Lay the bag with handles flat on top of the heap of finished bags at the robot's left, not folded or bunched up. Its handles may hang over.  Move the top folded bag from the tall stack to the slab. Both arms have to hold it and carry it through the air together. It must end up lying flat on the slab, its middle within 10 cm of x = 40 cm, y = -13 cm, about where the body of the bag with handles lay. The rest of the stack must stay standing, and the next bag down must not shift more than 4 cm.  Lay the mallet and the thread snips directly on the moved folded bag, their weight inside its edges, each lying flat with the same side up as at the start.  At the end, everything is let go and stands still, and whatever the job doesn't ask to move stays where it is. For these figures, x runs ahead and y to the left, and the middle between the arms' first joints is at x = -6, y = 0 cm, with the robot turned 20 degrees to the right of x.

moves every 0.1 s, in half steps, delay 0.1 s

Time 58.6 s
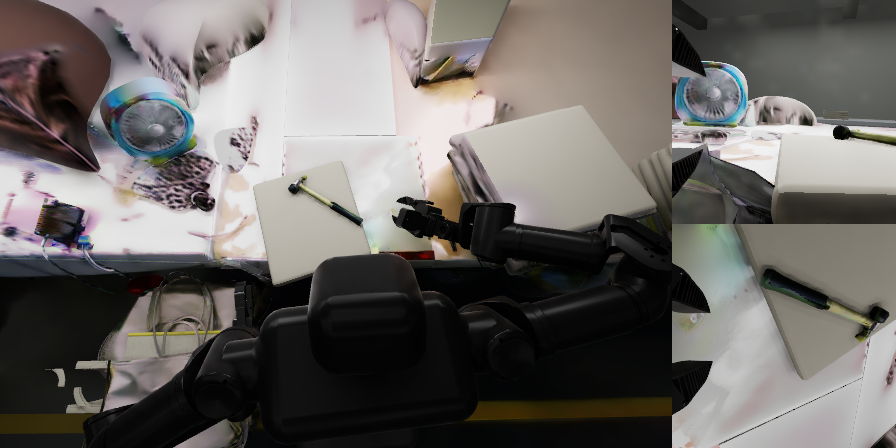C570 R547735348458571556531453583039e637654275 L431747297486500599500600500059e394687205

R566512467493534517500
R566512467493534517500
R568514465493536517500
R568514469495536516500
R562520472495536516500
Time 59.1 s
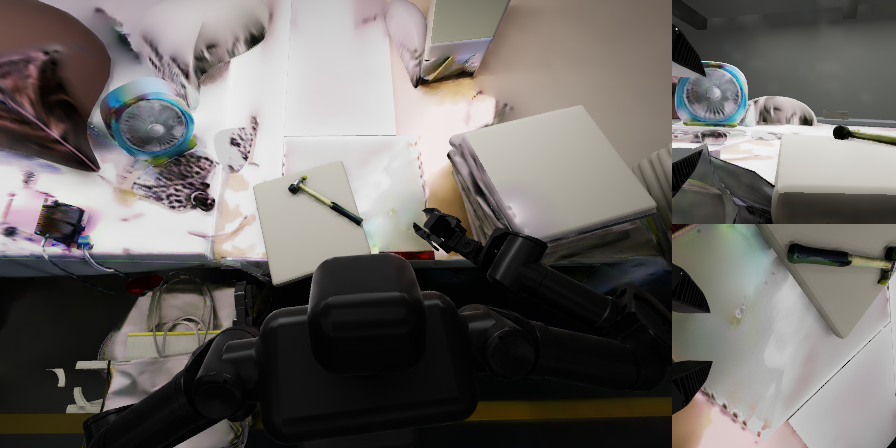C570 R565737341466567566562464569039e640668244 L431747297486500599500600500059e394687205

R558522474495536516500
R550530476495536516500
R547536479497538516500
R539542483499538514500
R533546486499538514500
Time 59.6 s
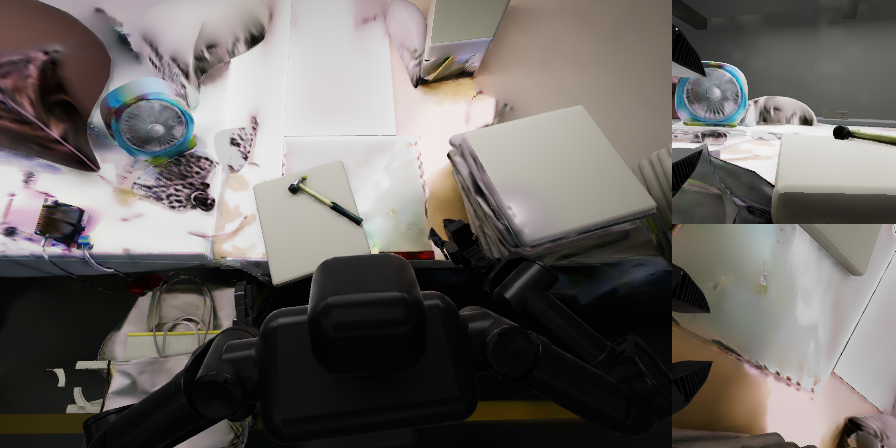C570 R578742337478564574584474547039e634674225 L431747297486500599500600500059e394687205

R527548488499538514500
R527548488499538514500
R511530491499520510500
R510528493499518508500
R516528495501522508500
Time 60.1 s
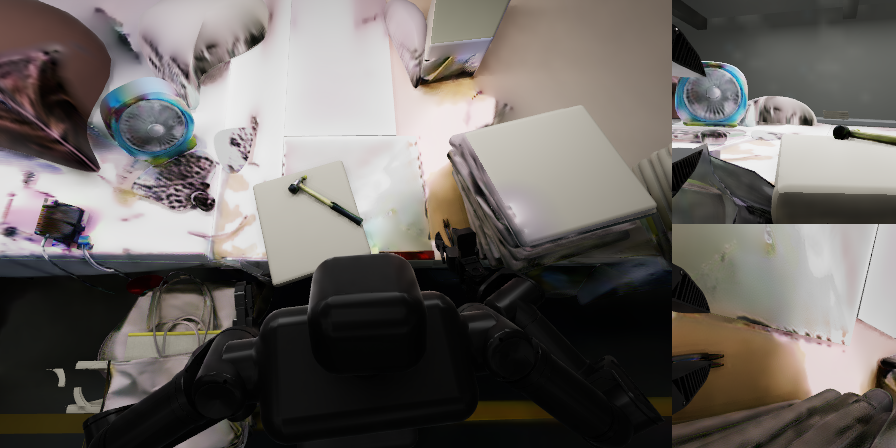C570 R586752335496562579597484517039e627683217 L431747297486500599500600500059e394687205

R513532491499522508500
R508520493498514504500
R504516496500510504500e479522487
R504516496500510506500
R504516496498510506500
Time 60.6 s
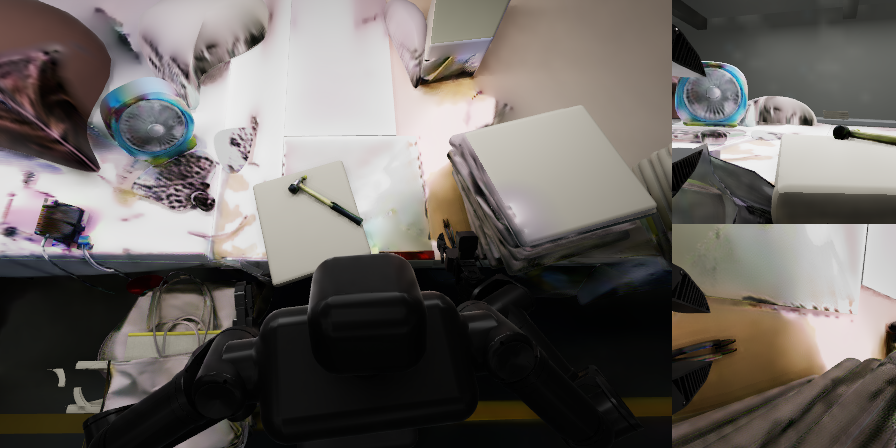C570 R590757334505561579599489502039e621689214 L431747297486500599500600500059e394687205

R504514498498510504500
R504514496500510504500
R504514496500510504500
R504514496498508502500
R500508496
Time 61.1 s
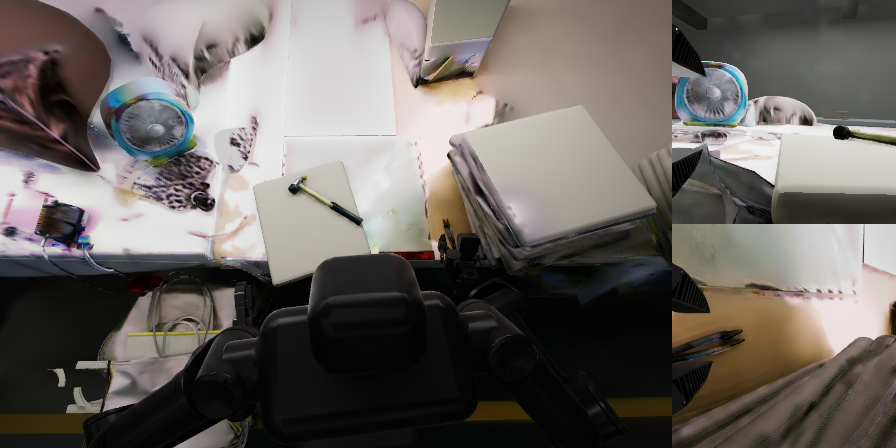C570 R592759334511561579599492492039e617693212 L431747297486500599500600500059e394687205

R496506496
R496506496
R496506496
R496504496
R494502496
R496502498
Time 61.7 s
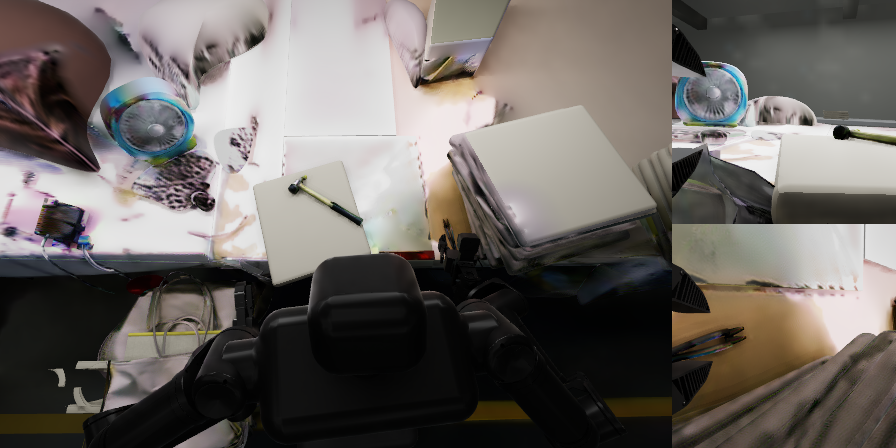C570 R592760334511561578599492491039e617694212 L431747297486500599500600500059e394687205

hold
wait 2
R505516520500502500500
R510528535
R511530539500502500500
R508524532
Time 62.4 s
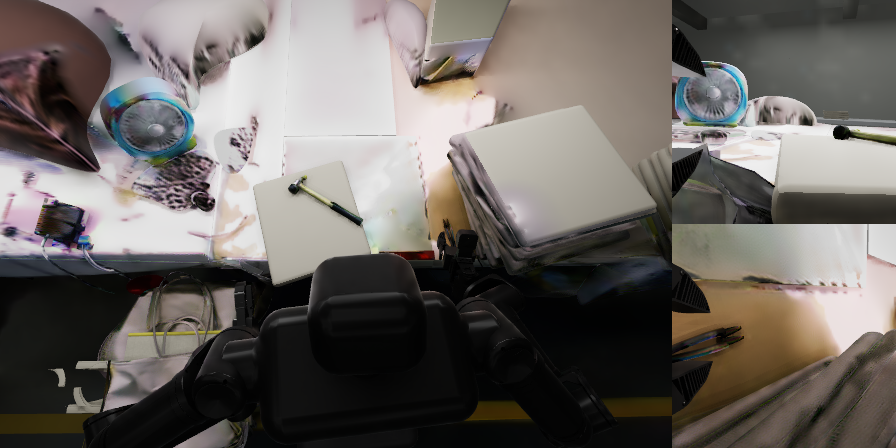C570 R593764338512561578599493490039e616697216 L431747297486500599500600500059e394687205

R508518526500502500500
R505510516
R503508512
R503510512
R503510512
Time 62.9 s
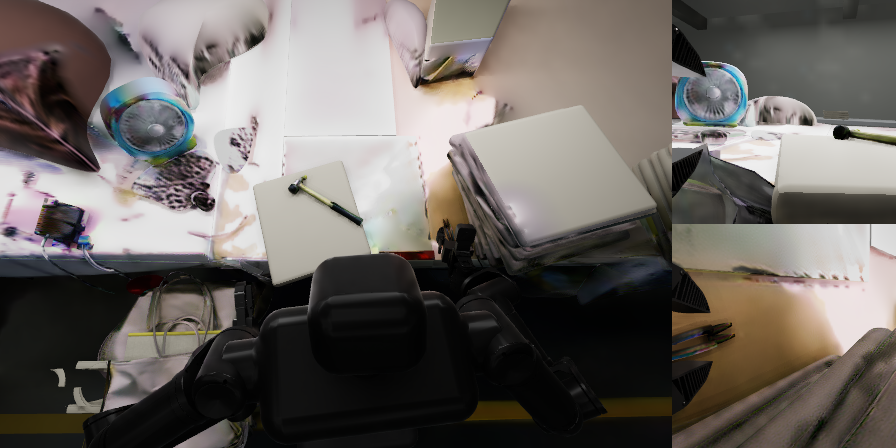C570 R594767343513561578599493489039e616702220 L431747297486500599500600500059e394687205

R503508512
R505508512
R505508512
R503508510
R502504506
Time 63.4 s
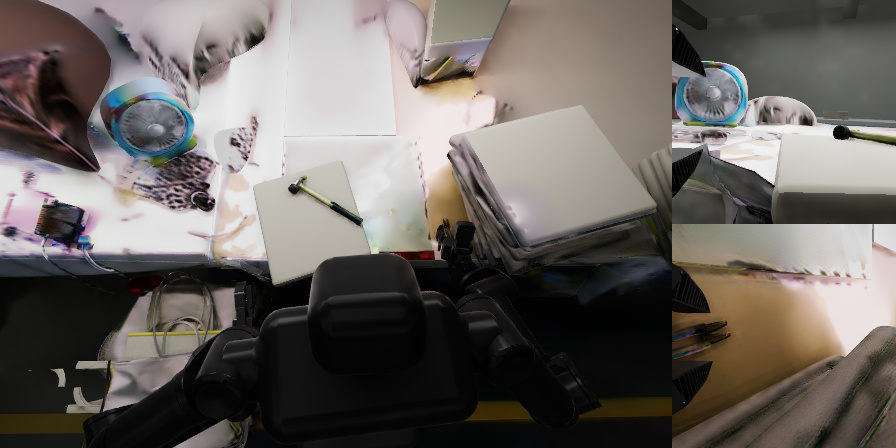C570 R595770346513561578599493489039e615703223 L431747297486500599500600500059e394687205

hold
hold
hold
R502498502502500500460
R502498502502500500460
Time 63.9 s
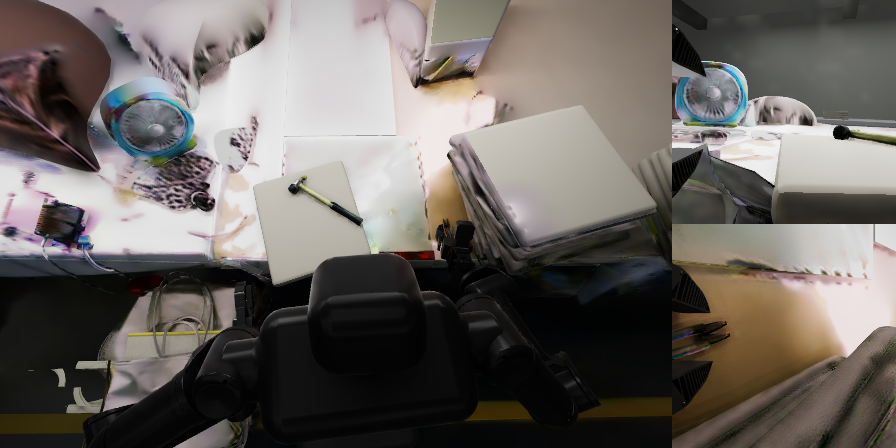C570 R595770346513561578599493489035e615704223 L431747297486500599500600500059e394687205

R500500500500500500470
R500504498498500500488
R500504498
R500504498
R500504498
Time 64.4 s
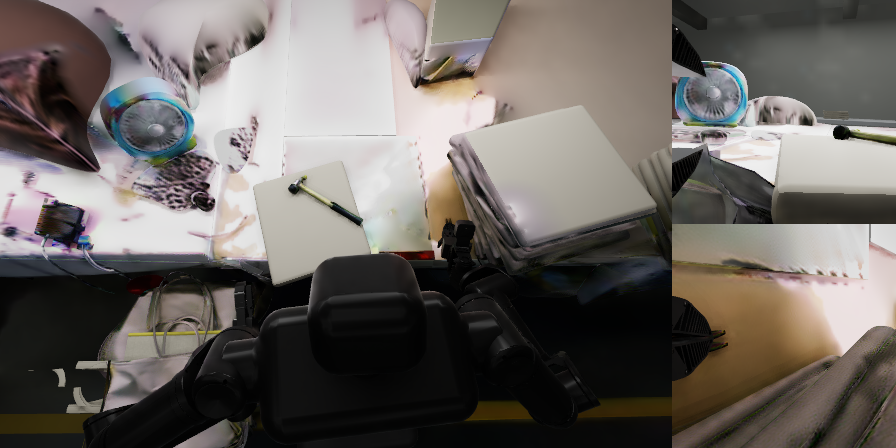C570 R595769347513561579599493489000e615704223 L431747297486500599500600500059e394687205

R500504498
R500504498
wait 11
R500494498500500500540
R500486498500500500540
R502482496500500500534
R500476498502500500516
R500480502504500498505
R500486506
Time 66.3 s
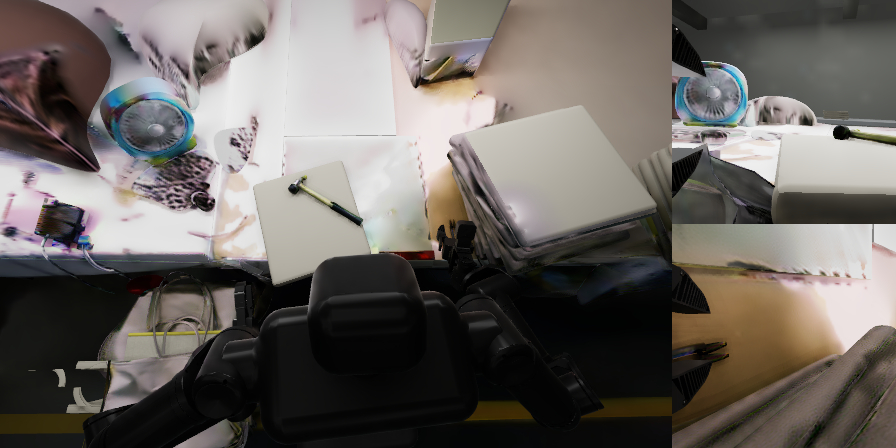C570 R595768345513562577599493489039e616703222 L431747297486500599500600500059e394687205

R500490506
R498490506
R498490506
R500492504
R500494504
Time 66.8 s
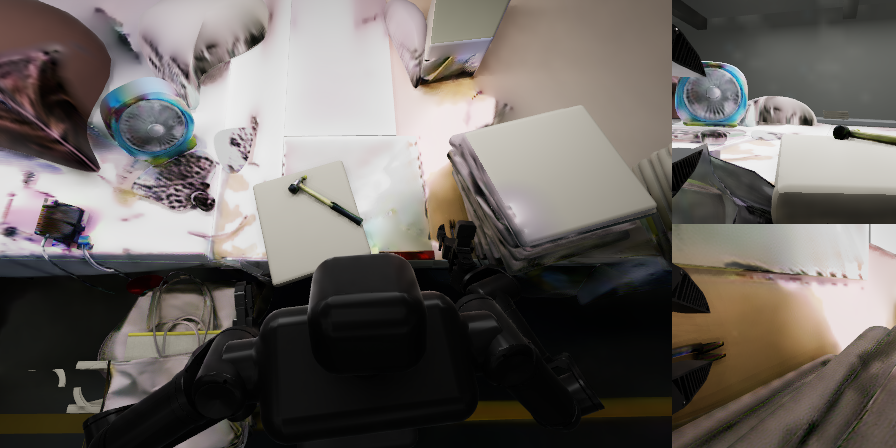C570 R595767345513561578599493489039e616703222 L431747297486500599500600500059e394687205

hold
hold
R512504503500506502500
R522510504500512504500
R524512502500512506500
R518510503500510504500
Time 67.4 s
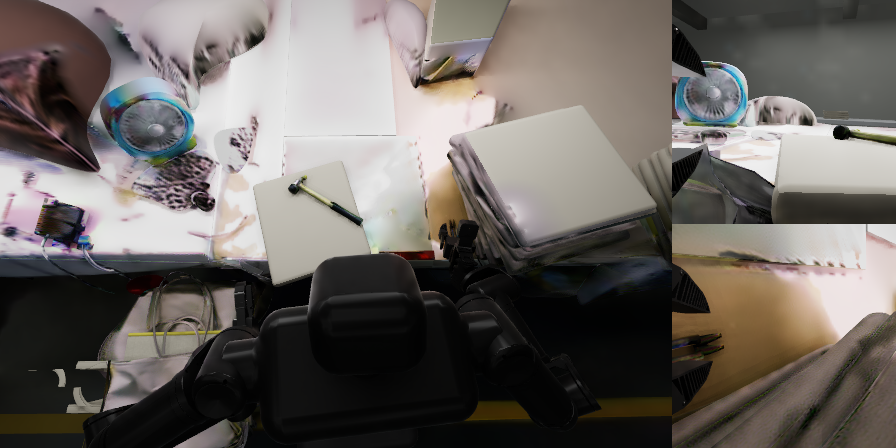C570 R598768346516561578599494485039e615704222 L431747297486500599500600500059e394687205

R516508501500508502500
R512508501500506504500
R510508501500506504500
R506510502
R500512500
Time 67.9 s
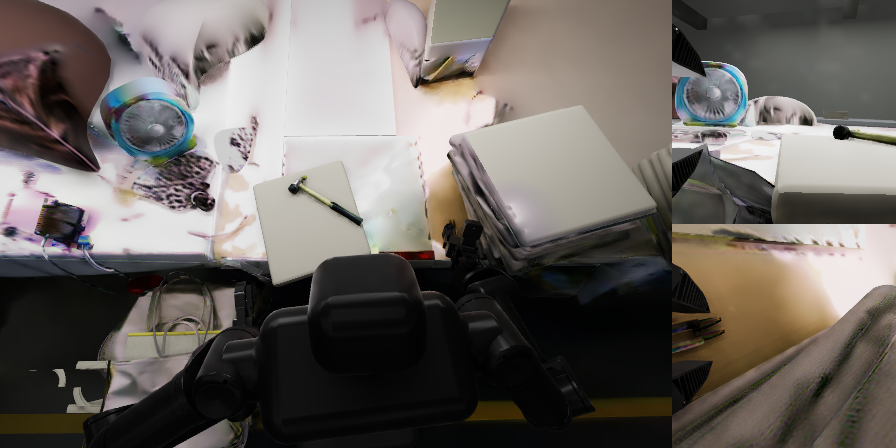C570 R601770346519561577598496479039e613705222 L431747297486500599500600500059e394687205

R498512498
R498508500
R498504500
hold
hold
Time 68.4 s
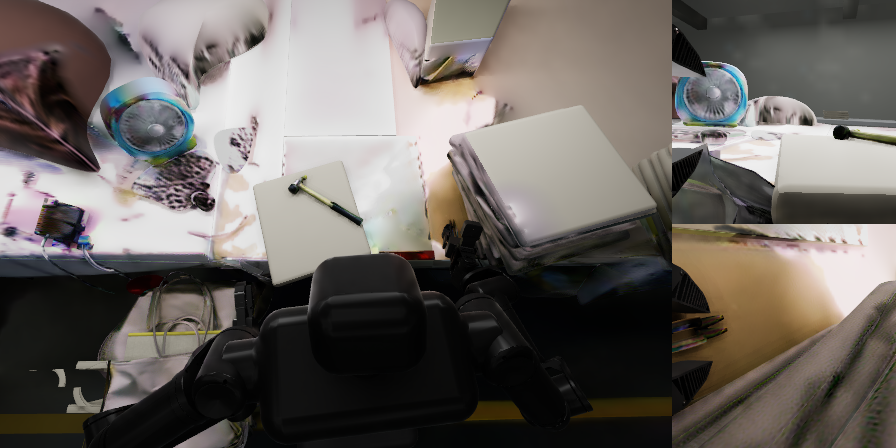C570 R601771346519561577598496479039e612706222 L431747297486500599500600500059e394687205

R498502500500500500461
R498502500500500500461
R500500500500500500470
R500502498498500500477
R500502500500500500477
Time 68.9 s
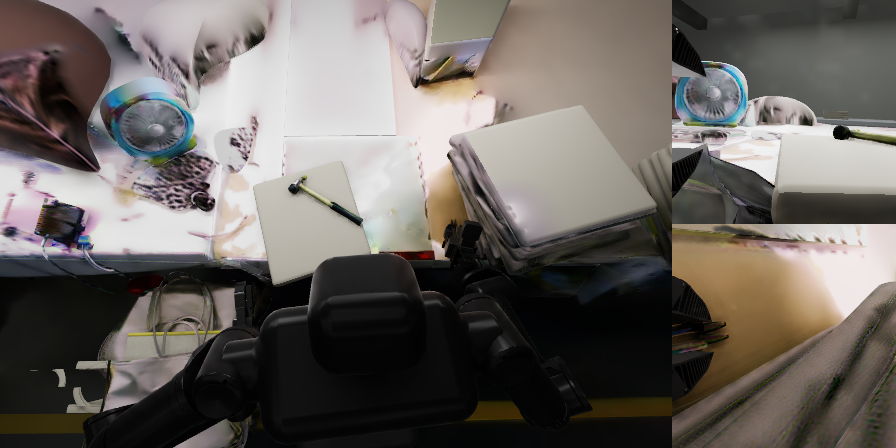C570 R601771346519561577598496479024e612706222 L431747297486500599500600500059e394687205

R500500500500500500477
hold
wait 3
R473462486
R446424472
R420406478502488502490
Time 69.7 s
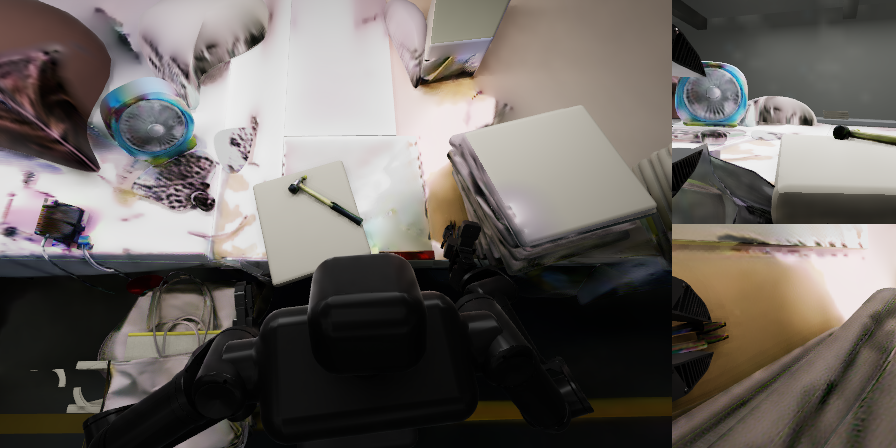C570 R598767344520562576597496478024e613705221 L431747297486500599500600500059e394687205

R411412482502478500490
R415424490502474500490
R415438494502472500490
R426452499502476500490
R430462501502478500490
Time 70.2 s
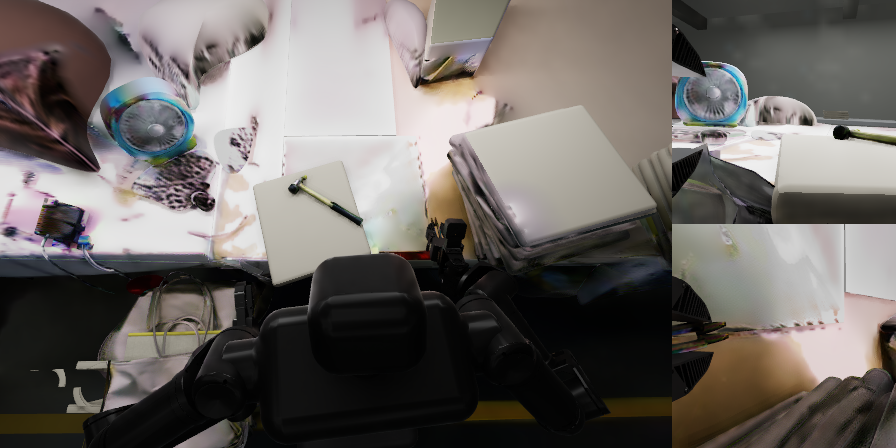C570 R576749340504562578600496497024e617701221 L431747297486500599500600500059e394687205

R432466503502480500490
R428474503502480500490e500518534
R426480505502482502490
R426484505502482502490
R424488505502482500490
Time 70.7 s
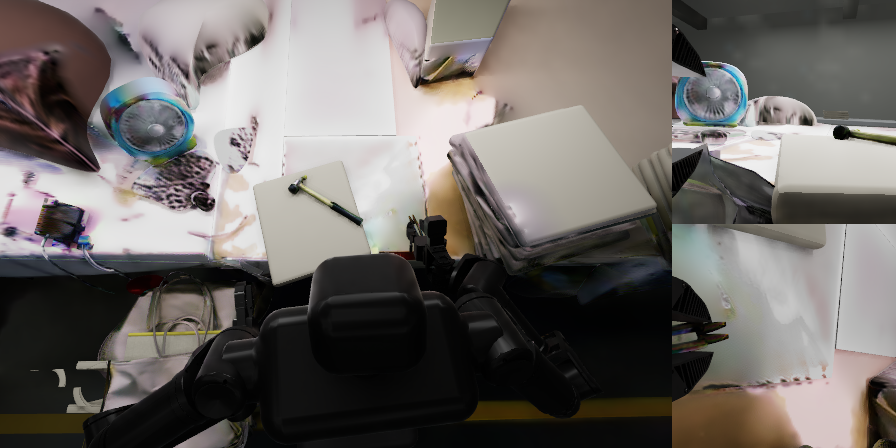C570 R559743340491562578599496515024e618705230 L431747297486500599500600500059e394687205

R424494505502482500490
R422496507502484502490
R426498507500484502490
R424498507500484502490
R426498509502486500490
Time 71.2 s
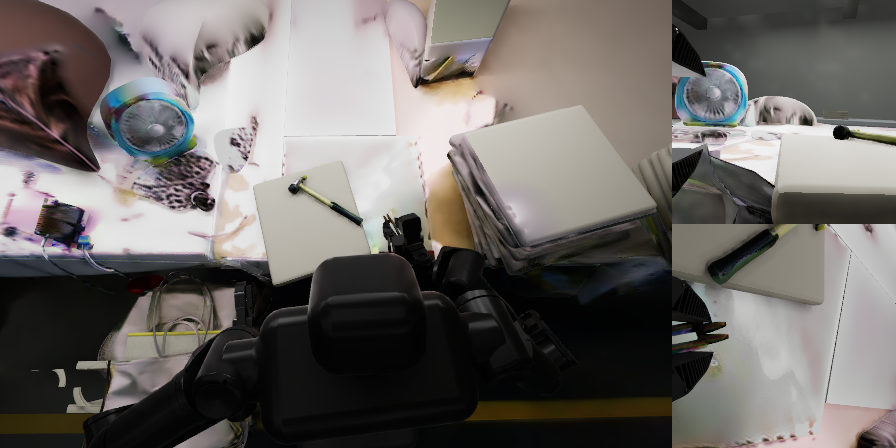C570 R540743341479562576595497530024e613712241 L431747297486500599500600500059e394687205

R424498507502484500490
R424498507502484500490
R424498509502484502490
R424498507500484502490
R426498507500484500490
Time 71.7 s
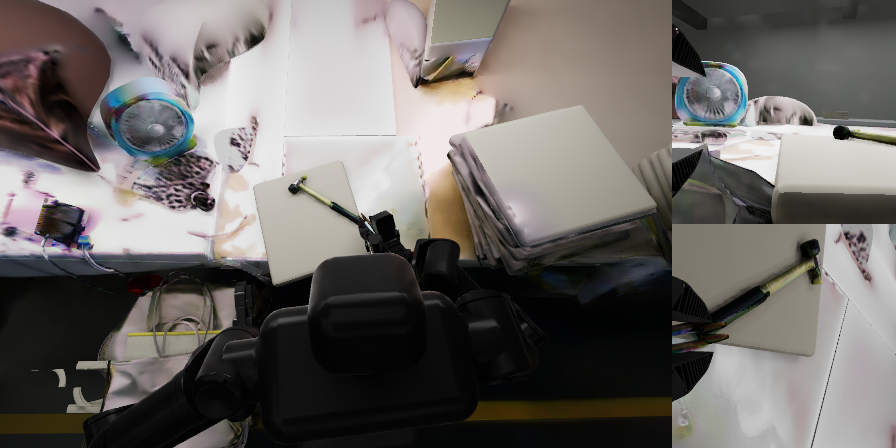C570 R523743342469561573591496542024e605719252 L431747297486500599500600500059e394687205

R424498507502484500490
R424498507502484500490
R424498505500484500490
R426498507500486502490
R426498507502486502490
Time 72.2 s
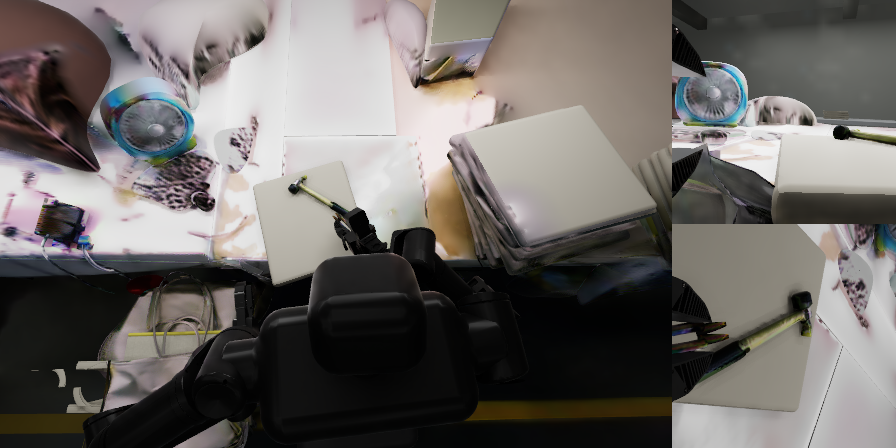C570 R502744343458562567583496556024e593723264 L431747297486500599500600500059e394687205

R426500505502484500490
R426500505500484500490
R428508507500484500490
R430518507502484500490
R434520507502486500490
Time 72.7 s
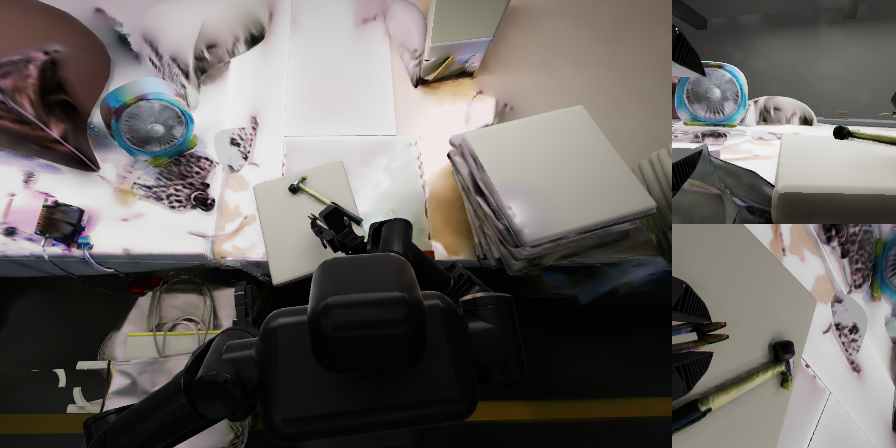C570 R483745344449561560574497567024e583724274 L431747297486500599500600500059e394687205

R460512505500492500490
R482520503
R490532505
R492536499e513494509
R494530500500498500490e513492511
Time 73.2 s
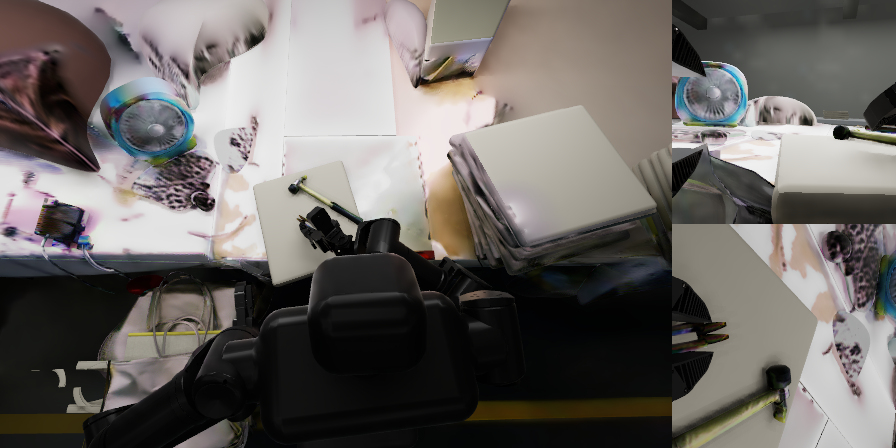C570 R475751345446561557571497570024e581723278 L431747297486500599500600500059e394687205

R494522502
R496518502
R496514502
R498512502
R498512502
